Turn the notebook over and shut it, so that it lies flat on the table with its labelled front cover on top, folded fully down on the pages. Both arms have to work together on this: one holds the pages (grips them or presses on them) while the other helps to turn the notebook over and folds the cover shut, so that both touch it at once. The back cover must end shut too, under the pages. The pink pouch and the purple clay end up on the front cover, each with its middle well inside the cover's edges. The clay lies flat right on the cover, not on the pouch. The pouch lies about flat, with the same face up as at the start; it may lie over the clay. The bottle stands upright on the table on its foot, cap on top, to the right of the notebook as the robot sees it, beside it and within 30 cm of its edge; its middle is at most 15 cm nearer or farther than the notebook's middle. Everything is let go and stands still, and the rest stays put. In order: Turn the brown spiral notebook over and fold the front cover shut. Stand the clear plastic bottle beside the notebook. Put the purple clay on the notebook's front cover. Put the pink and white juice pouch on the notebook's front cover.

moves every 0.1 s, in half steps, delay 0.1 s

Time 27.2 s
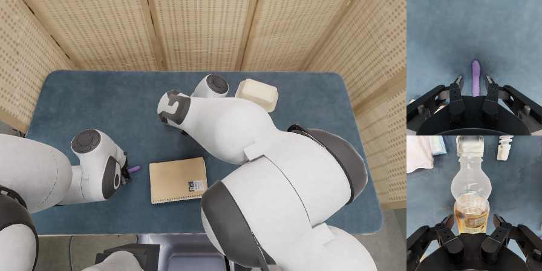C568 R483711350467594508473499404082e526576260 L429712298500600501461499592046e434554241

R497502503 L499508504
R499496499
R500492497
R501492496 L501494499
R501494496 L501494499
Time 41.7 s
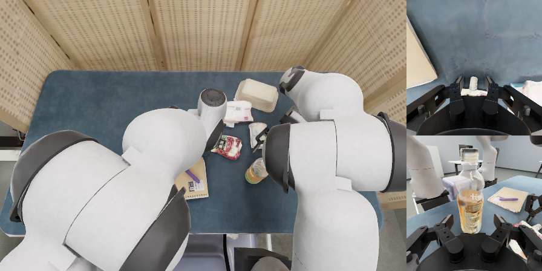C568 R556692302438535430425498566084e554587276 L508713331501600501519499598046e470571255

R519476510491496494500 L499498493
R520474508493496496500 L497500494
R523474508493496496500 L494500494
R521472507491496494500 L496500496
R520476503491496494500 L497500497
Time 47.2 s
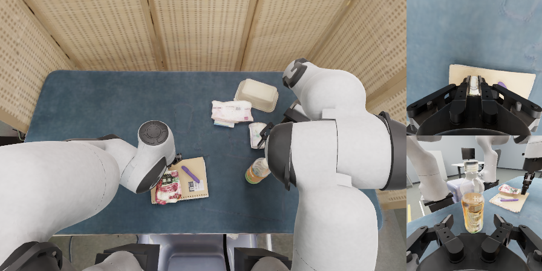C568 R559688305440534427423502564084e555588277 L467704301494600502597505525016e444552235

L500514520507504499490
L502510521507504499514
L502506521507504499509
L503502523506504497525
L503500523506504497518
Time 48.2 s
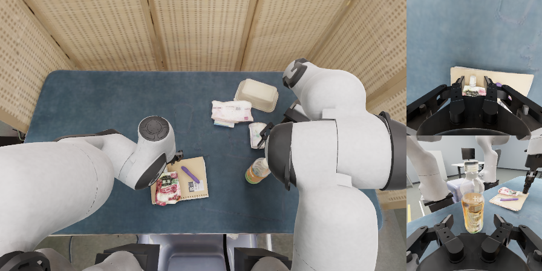C568 R559688305440534427423502564084e555588277 L467695303493600502598506521053e439551230

L494408503508496497533
L492456500507496499521
L490490499504496501510
L491504497
L492504500
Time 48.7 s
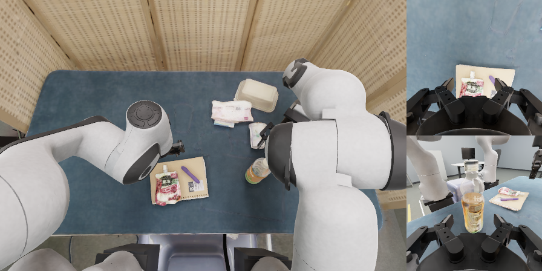C568 R559688305440534427423502564084e555588277 L467683304496600504598503522085e429549219

L494502503
L496500504
L497498506
L500498506
hold
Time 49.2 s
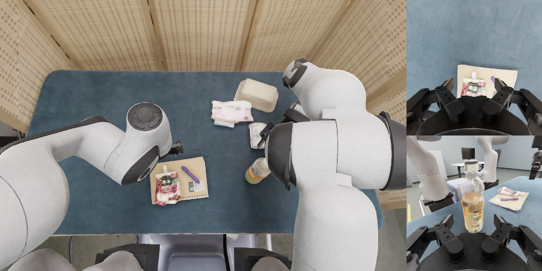C568 R559688305440534427423502564084e555588277 L466683304495600505597504523085e429549218

hold
hold
hold
hold
hold
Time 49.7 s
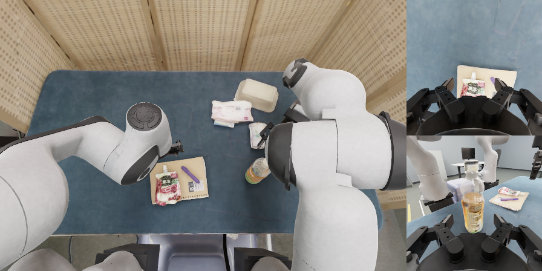C568 R559688305440534427423502564084e555588277 L467683304495600506597504523085e429549218

hold
hold
hold
hold
hold
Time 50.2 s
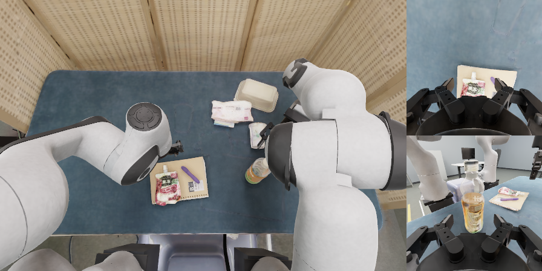C568 R559688305440534427423502564084e555588277 L466683304495600506597504523085e429549218

hold
hold
hold
hold
hold
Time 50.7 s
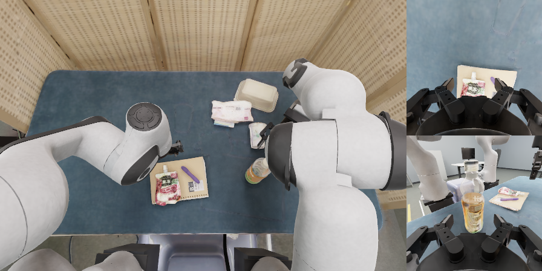C568 R559688305440534427423502564084e555588277 L466683304495600506597504523085e429549218

done
